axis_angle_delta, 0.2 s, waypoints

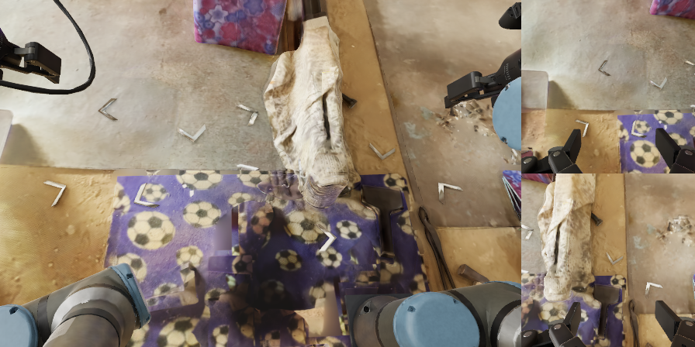R 375 -441 399, 30 0 -95, 2 -100 1, 88. L 409 340 401, 35 -1 -94, -1 -100 1, 88. Camera -5 -1 872, 44 -9 -89, -4 -100 8

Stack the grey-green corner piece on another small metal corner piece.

right position: -0.3 -7.0 -13.0; rotation: 0.02 1.00 -0.08 16.7
left position: 4.6 -10.2 -14.0; rotation: 0.04 1.00 0.02 14.5
